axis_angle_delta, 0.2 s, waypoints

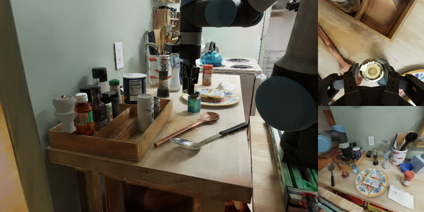R 388 -84 106, 0 0 -100, 64 -77 0, 48. Camera 128 645 311, 44 -84 -34, -89 -46 0

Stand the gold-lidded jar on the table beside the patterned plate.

position: 0.0 2.6 0.1; rotation: 0.01 0.02 -1.00 6.5; gripper: 0.8
